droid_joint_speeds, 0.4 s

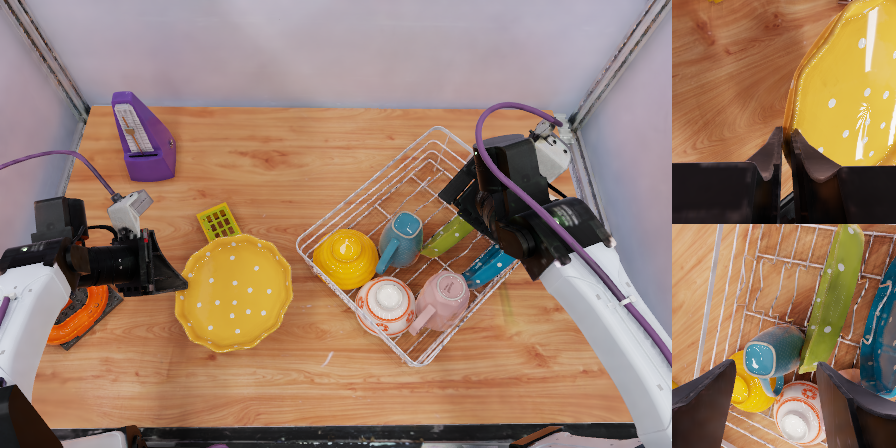R joints 21 83 81 -46 22 52, 371 -206 253, 72 -13 -68, -48 -80 -36, 62. L joints 13 81 54 -44 43 9, 279 256 134, 39 -61 -69, -18 -78 60, 5. Camera -14 13 891, 47 -2 -88, 0 -100 2

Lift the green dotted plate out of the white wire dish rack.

[0.00, 0.09, -0.05, 0.02, 0.25, 0.16, 0.32, -0.02, 0.05, -0.07, 0.09, -0.11, 0.11, 1.00]
